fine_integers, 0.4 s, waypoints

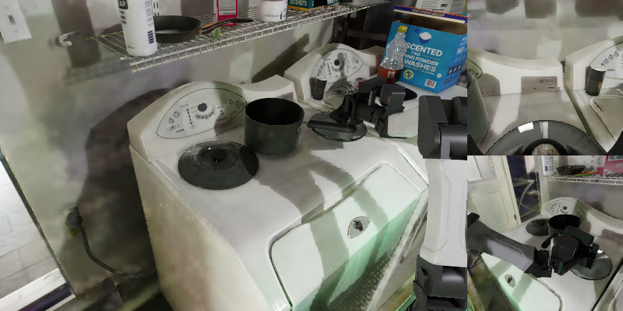R 513 -334 77, 99 -7 -11, -7 -100 -1, 51. Camera -25 518 583, 64 -50 -58, -61 -79 0
51254,-33379,7691,23053,-858,20710,5051

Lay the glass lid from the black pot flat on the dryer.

51692,-32986,4208,23255,-639,20814,1019
